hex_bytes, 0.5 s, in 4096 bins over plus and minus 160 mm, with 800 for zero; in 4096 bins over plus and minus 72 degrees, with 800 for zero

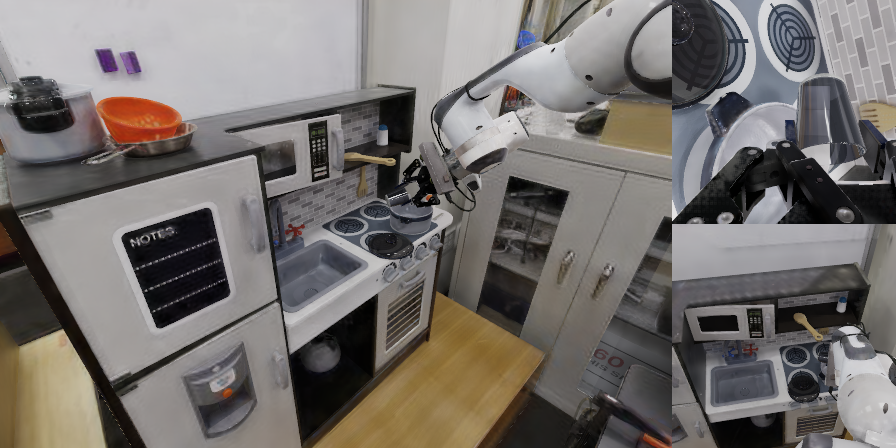R 176 412 891, -66 65 37, -28 -68 68, 49. Camera 586, -2 49 87, 100 3 0

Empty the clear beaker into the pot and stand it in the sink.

78F8028377CC80EA81E7A
